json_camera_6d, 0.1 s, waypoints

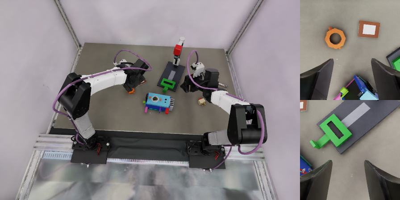R 215 -94 930, -47 -39 79, 88 -32 36, 58. L -93 -98 929, -17 -13 98, 77 -63 5, 70. Camera 869, 2 -49 -87
{"right": {"position": [0.215, -0.094, 0.930], "rotation": [-0.111, -0.865, -0.490, 0.876, -0.318, 0.363], "gripper": 0.058}, "left": {"position": [-0.093, -0.098, 0.929], "rotation": [-0.609, -0.765, -0.209, 0.774, -0.631, 0.055], "gripper": 0.070}}

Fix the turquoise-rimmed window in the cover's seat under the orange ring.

{"right": {"position": [0.257, -0.106, 0.946], "rotation": [-0.037, -0.910, -0.413, 0.949, -0.161, 0.270], "gripper": 0.058}, "left": {"position": [-0.115, -0.089, 0.948], "rotation": [-0.669, -0.719, -0.189, 0.671, -0.693, 0.264], "gripper": 0.070}}
